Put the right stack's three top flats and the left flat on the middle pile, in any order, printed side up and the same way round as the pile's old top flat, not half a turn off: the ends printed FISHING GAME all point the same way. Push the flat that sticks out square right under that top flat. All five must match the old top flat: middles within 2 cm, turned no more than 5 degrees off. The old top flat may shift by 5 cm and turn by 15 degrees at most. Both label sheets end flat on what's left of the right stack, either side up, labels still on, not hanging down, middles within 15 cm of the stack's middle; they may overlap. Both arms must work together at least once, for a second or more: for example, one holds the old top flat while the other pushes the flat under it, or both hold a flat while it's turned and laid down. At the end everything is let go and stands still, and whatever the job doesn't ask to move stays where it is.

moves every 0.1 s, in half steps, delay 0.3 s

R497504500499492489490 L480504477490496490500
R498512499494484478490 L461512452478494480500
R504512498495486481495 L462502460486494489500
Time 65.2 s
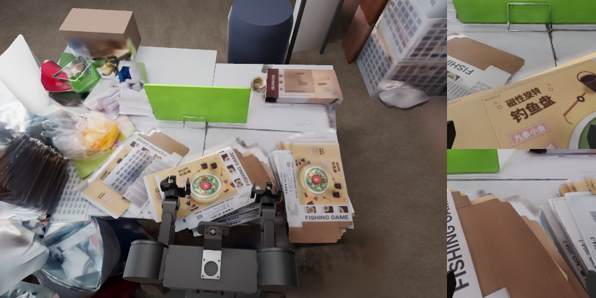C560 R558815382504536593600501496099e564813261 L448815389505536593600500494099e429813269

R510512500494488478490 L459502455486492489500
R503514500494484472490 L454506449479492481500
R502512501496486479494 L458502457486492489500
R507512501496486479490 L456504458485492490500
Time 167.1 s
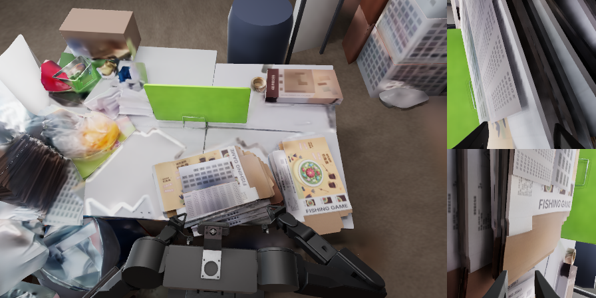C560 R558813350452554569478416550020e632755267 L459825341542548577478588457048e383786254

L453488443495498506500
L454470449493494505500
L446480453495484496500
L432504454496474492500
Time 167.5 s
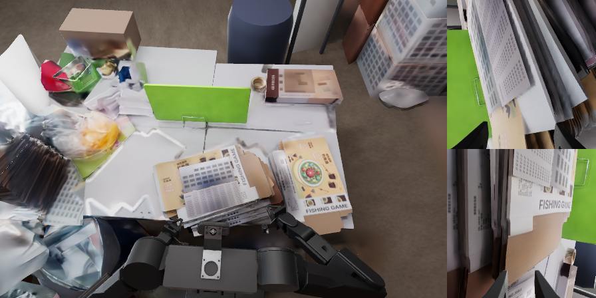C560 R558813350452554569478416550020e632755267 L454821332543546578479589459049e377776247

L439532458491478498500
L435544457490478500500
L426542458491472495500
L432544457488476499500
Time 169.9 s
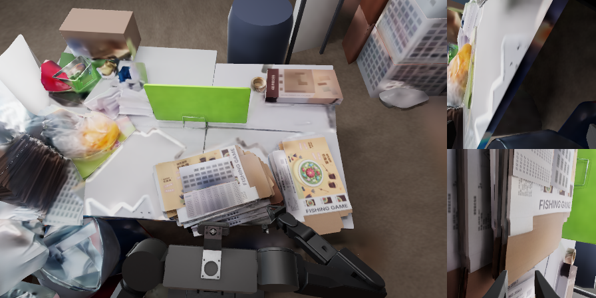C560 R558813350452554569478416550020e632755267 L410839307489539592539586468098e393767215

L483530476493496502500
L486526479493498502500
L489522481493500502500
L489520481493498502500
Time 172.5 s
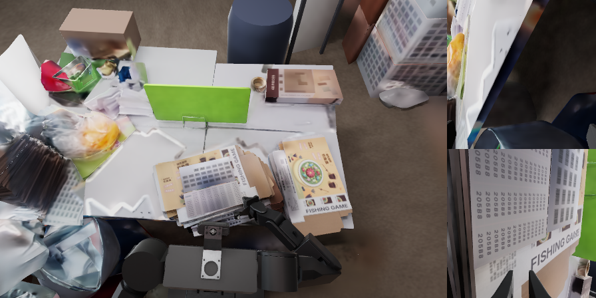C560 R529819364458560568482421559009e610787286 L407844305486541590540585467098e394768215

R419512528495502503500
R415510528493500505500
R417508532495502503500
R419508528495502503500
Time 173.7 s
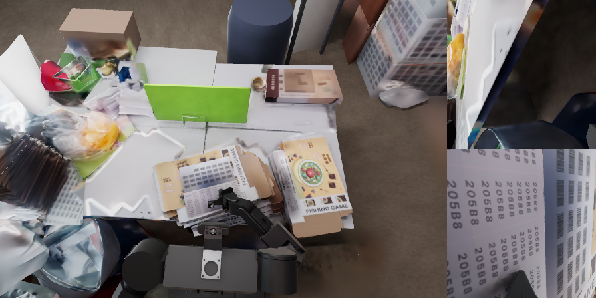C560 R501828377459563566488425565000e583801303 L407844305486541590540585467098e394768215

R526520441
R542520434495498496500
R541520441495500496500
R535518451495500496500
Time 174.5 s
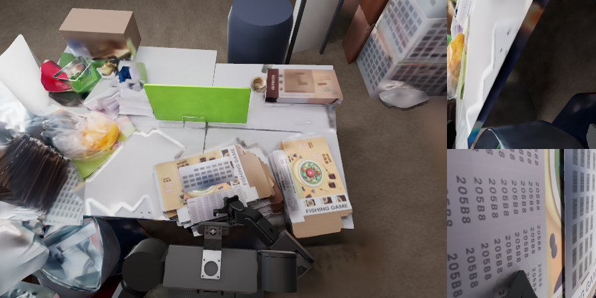C560 R507828366458562566489424564000e591800293 L407844305486541590540585467098e394768215

R488448440533500500514
R488472417530498501510
R493500405524496501521
R495508415520496500512
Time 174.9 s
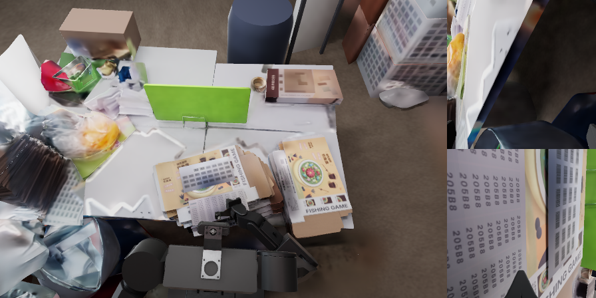C560 R510820362462556574489418556001e595799288 L407844305486541590540585467098e394768215

R497510429513496500507
R493504457507496501500
R496502466507498501513
R496496469512500501513
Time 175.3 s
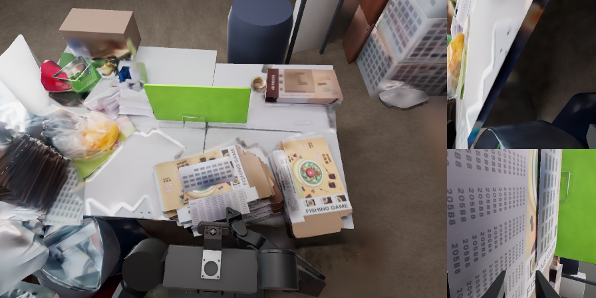C560 R511819348463541583488409540021e599799275 L407844305486541590540585467098e394768215

R496510459506498499508
R498512463504498498500
R501508476506498499500
R500510477
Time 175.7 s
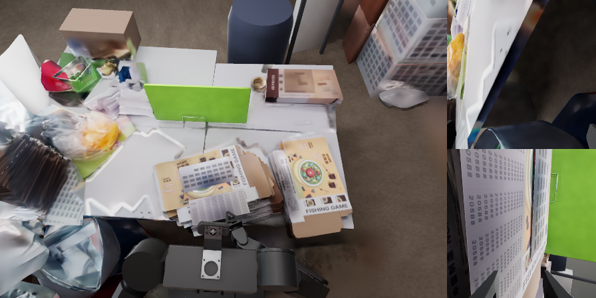C560 R511819343462534586489406533033e600798270 L407844305486541590540585467098e394768215

R500512477501500498500
R497508478504500498500
R497508478503498500500
R496508482
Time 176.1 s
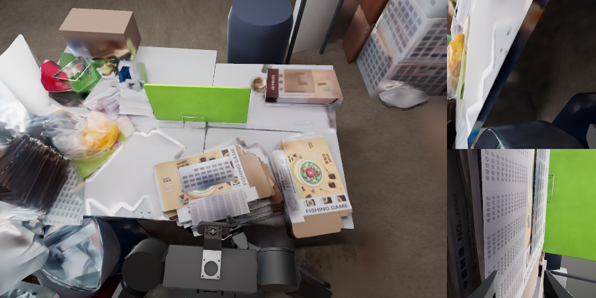C560 R511819339462531587489405529034e601797267 L407844305486541590540585467098e394768215

R499508489
R496504492
R497504495
R495504493
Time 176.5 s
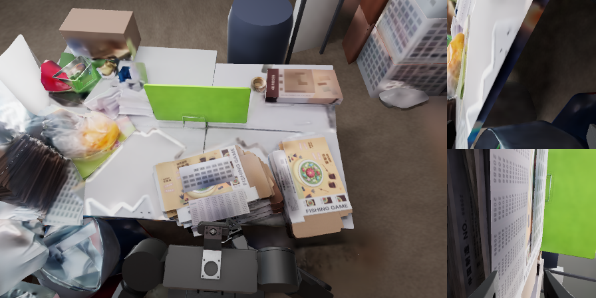C560 R512820336463529588489404527034e601797265 L407844305486541590540585467098e394768215

R495504493
R497502495
hold
hold
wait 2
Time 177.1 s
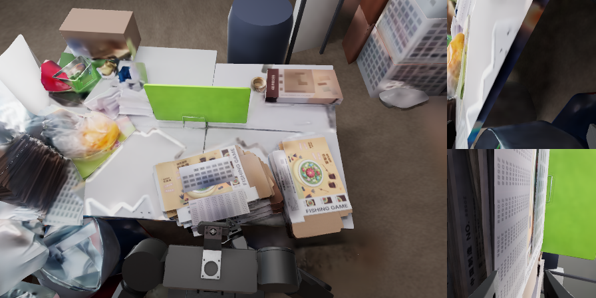C560 R511820336462530588489404527034e601797265 L407844305486541590540585467098e394768215

R492516504513502505500
R484534505527506511500
R479564507518506506500
R472564513513504505500
R482530516509502505500
R486520525
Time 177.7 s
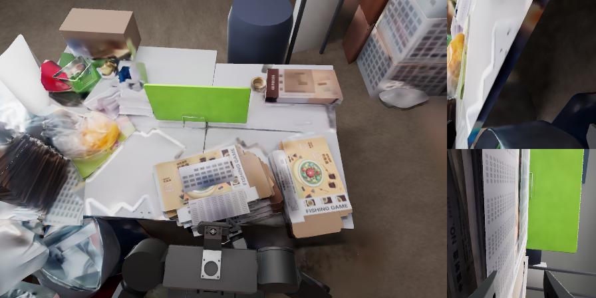C560 R511822337463515592494401514034e599798264 L407844305486541590540585467098e394768215

R484502533
R482494539
R484496533
R490496525
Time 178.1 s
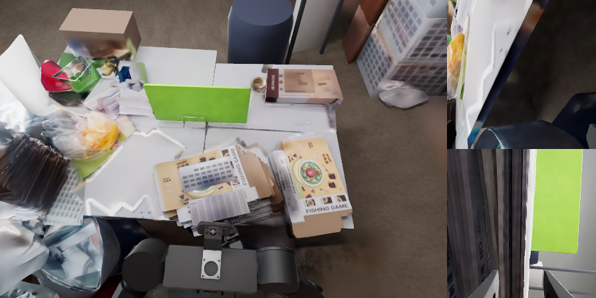C560 R508829338463510592495401509034e594802264 L407844305486541590540585467098e394768215

R492496524
R489492527
R488492529
R488490529503504505500
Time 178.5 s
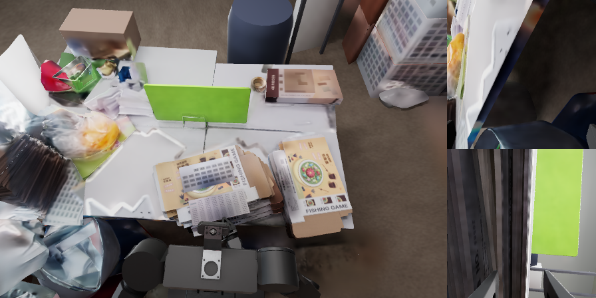C560 R506830341463510592495401509034e592803266 L407844305486541590540585467098e394768215

R492492527
R494492521
R497488520
R496488518503502502467
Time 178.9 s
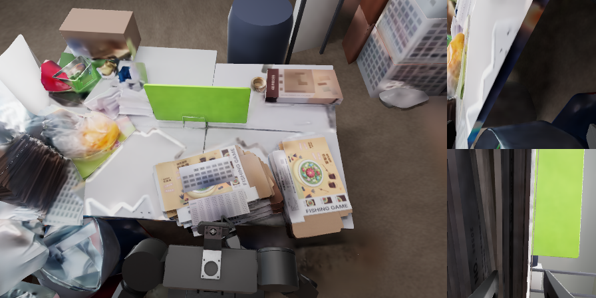C560 R505831343463510592495401509034e590804268 L407844305486541590540585467098e394768215

R496488518502502504467
R498488516502502504481
R498492516
R498498509
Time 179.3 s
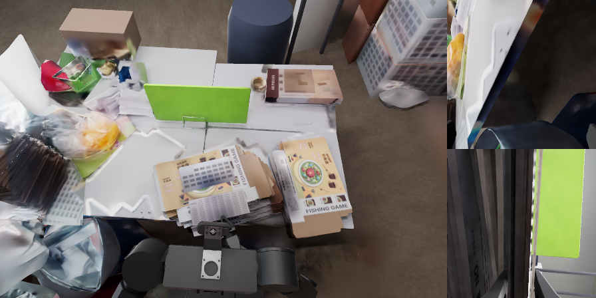C560 R504831344463509592495400508012e590804268 L407844305486541590540585467098e394768215

R499500504
hold
hold
hold
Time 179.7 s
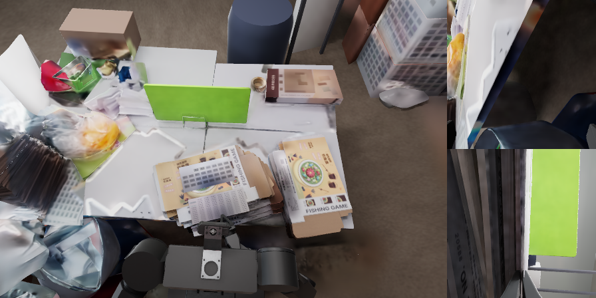C560 R504829346463508593497400507002e589804269 L407844305486541590540585467098e394768215

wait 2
R501478498
R502456497
R506418482
R513388470
R532388472503504505500
R544404479503508505500
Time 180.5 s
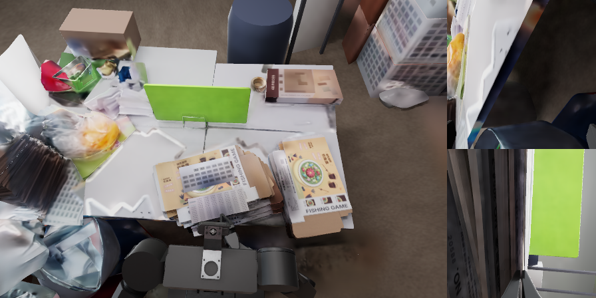C560 R503828346464511593495401510001e589805269 L407844305486541590540585467098e394768215

R560436498502512504500
R571464513499516504500
R570482517499516502500
R569484516499516502500
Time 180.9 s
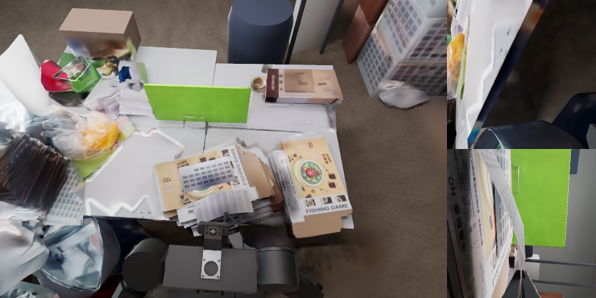C560 R509811343469511594497401510001e595801266 L407844305486541590540585467098e394768215

R572486515499518502500
R569484516500516500500
R543486506501508498500
R535486504501506498500
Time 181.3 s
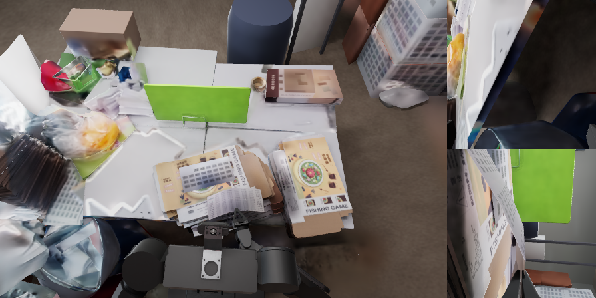C560 R523809348480514597499401514001e600797264 L407844305486541590540585467098e394768215

R533488503499508502500
R536486506502508501500
R529484502502506501500
R524490498
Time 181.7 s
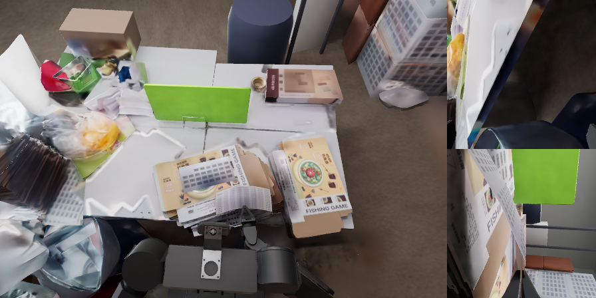C560 R530809351487515598500401515001e603795263 L407844305486541590540585467098e394768215

R521488499501502498500
R520490498501504498500
R518486499
R517488498502502501500
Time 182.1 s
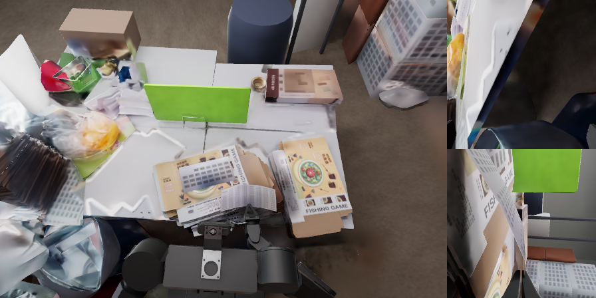C560 R536809353493516598502401516001e605794262 L407844305486541590540585467098e394768215

R517490498
R509490495
R507492495
R505492494
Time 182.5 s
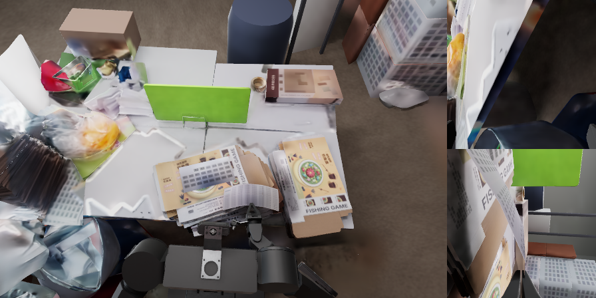C560 R539808354496517599502401517001e605793262 L407844305486541590540585467098e394768215

R505492494
R505492494
R505492494
R501490496
R500492497
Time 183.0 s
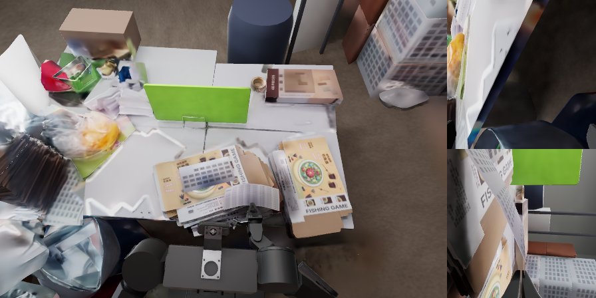C560 R540808354496516599502401517001e606793262 L407844305486541590540585467098e394768215

R498496499
R501498498
hold
hold
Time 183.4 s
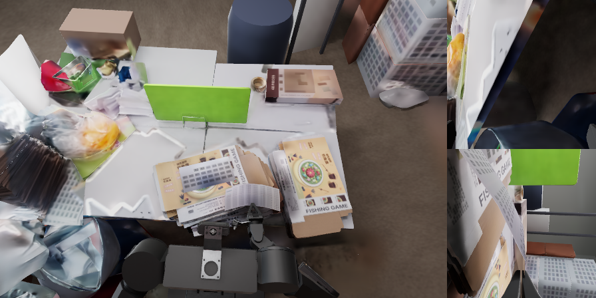C560 R540807353495516599502401516001e607792261 L407844305486541590540585467098e394768215

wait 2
R527506514497510500500
R554510525494518501500
R571512533496520499500
R552514525497514498500
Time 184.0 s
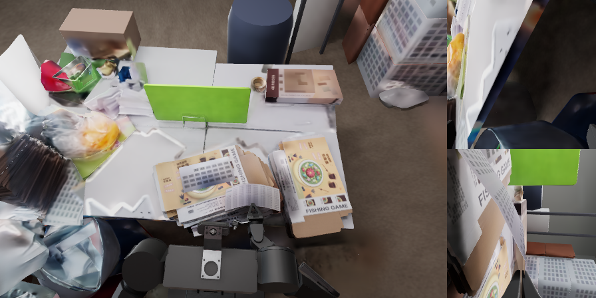C560 R541807353496516599503401516001e607792261 L407844305486541590540585467098e394768215

R553518526497514498500
R561518530494518501500
R576516536494522498500
R553508529498514496500
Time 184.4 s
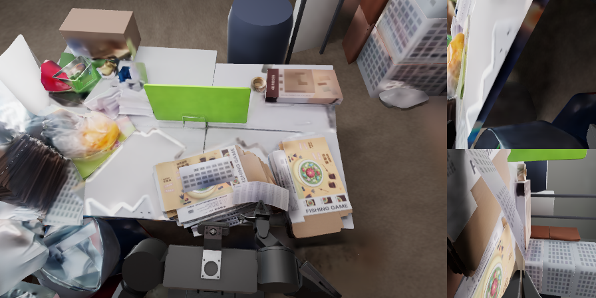C560 R551809357507519598506402519001e608790261 L407844305486541590540585467098e394768215

R552508531500514497500
R561514532496518499500
R578516540496522499500
R553508529498516499500
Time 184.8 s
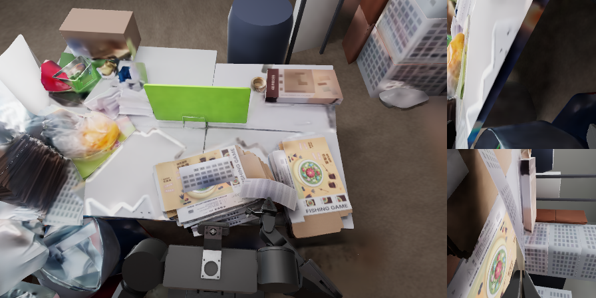C560 R561810362516521596508402520001e609790261 L407844305486541590540585467098e394768215

R555512527496516499500
R559514531494518501500
R578512540497522498500
R553510529498516499500
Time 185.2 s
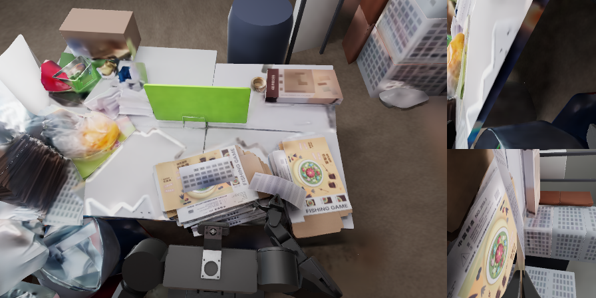C560 R573813367528525593511403522001e610789263 L407844305486541590540585467098e394768215

R552514525496516499500
R558518530495518503500
R573512539496522502500
R552510528497516500500
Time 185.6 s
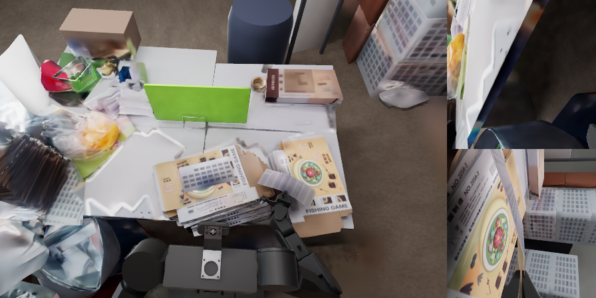C560 R583814372537526589513403523001e610789265 L407844305486541590540585467098e394768215

R547514527497516500500
R556520529495518503500
R569518539495522503500
R546512529498516503500
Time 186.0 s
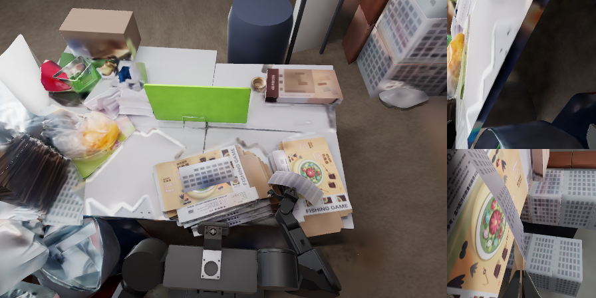C560 R596816377548529583515404524001e610789269 L407844305486541590540585467098e394768215

R542522525498516503500
R547532527495518503500
R555534530495518503500
R547546524496514505500
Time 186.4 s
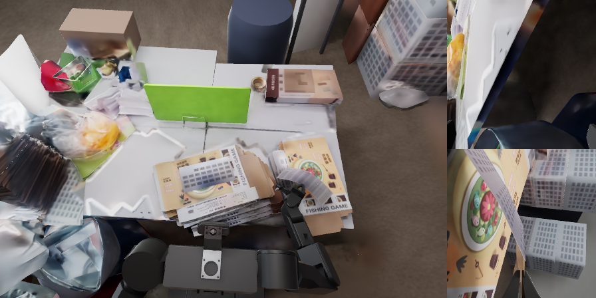C560 R607817382557530577518405525001e610789274 L407844305486541590540585467098e394768215

R536568516496510505500
R517564508496506505500
R506554505487504510514
R503544510483502515513
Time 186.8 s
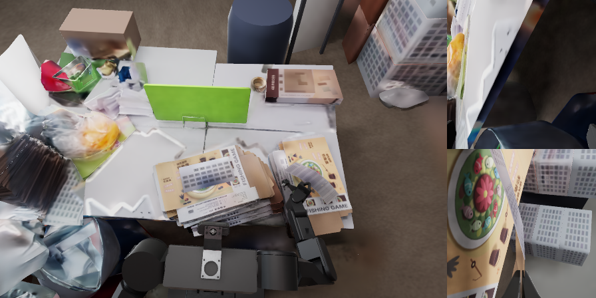C560 R618823386563532571521405524001e609790278 L407844305486541590540585467098e394768215

R503534515479502524527
R505528514473502527518
R508518516475502526525
R518516516474504523517
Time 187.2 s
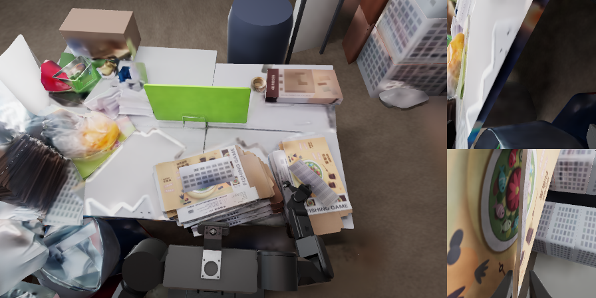C560 R620833386561544566529410534016e607791281 L407844305486541590540585467098e394768215

R508508496486504512509
R488500476
R464502459
R452502457
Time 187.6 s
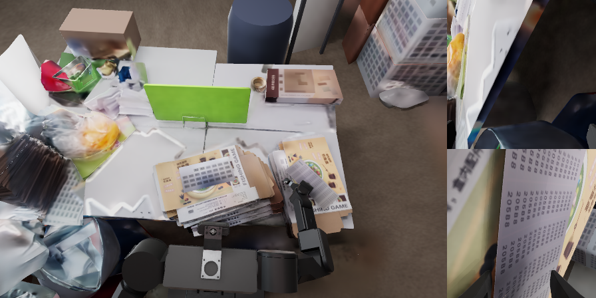C560 R618839388550565556543424549044e608789286 L407844305486541590540585467098e394768215

R457472471
R458448480
R444438500505484504493
R432440515506474505493
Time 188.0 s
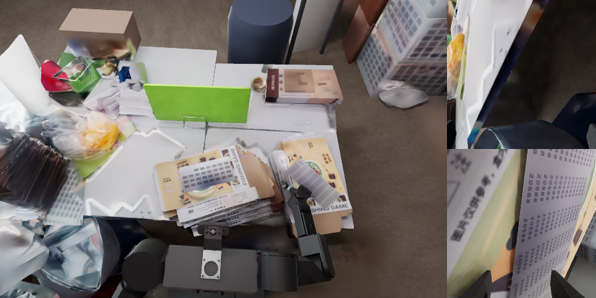C560 R615838380552567553545426550044e608790280 L407844305486541590540585467098e394768215

R427450522503472505487
R427462522503472505492
R436468524505476504500
R465478516502486501500
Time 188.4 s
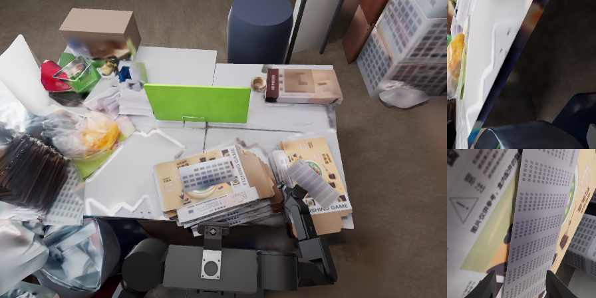C560 R605828379545568558542426553035e609789278 L407844305486541590540585467098e394768215

R469484514500488503492
R470484512500488503492
R467482513502488501495
R470484512502490501500
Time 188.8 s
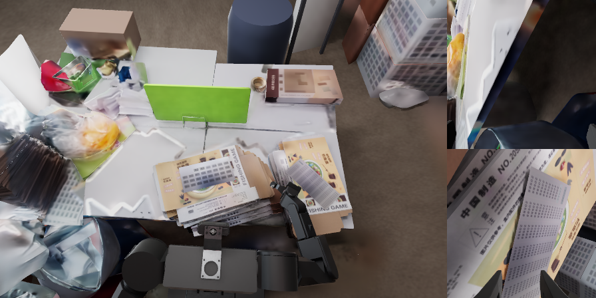C560 R595824382535568564536427558027e610788280 L407844305486541590540585467098e394768215

R476488512502492501500
R479490511502492501500
R478490508502492501500
R478490508502492501500
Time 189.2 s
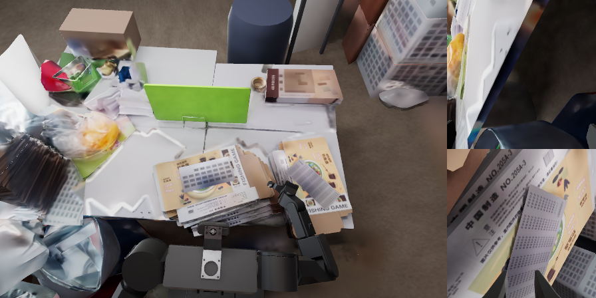C560 R591822383531568566533427560020e611788281 L407844305486541590540585467098e394768215

R480490510500492503500
R484492508
R492492507
R493496505
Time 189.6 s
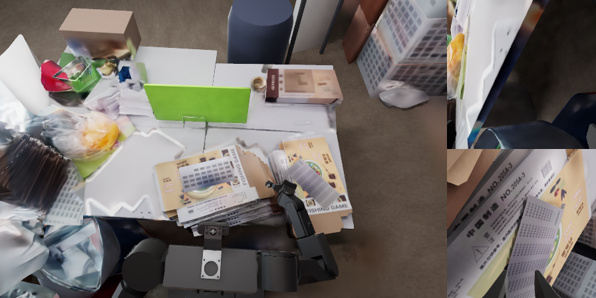C560 R588820384527568568531427561020e611788282 L407844305486541590540585467098e394768215

R493496505
R493496505
R493496505
R495498503
hold
